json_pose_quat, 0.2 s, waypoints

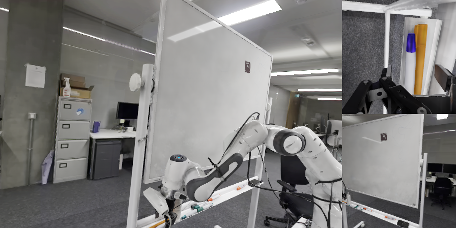R 490 546 25, 22 -1 -97, 97 8 22, 66. Camera -123 1055 577, 78 -63 -5, -62 -78 12
{"arm": {"position": [0.490, 0.546, 0.025], "rotation": [0.085, 0.673, 0.731, 0.072], "gripper": 0.066}}

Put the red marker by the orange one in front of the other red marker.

{"arm": {"position": [0.470, 0.528, 0.067], "rotation": [0.088, 0.671, 0.734, 0.059]}}
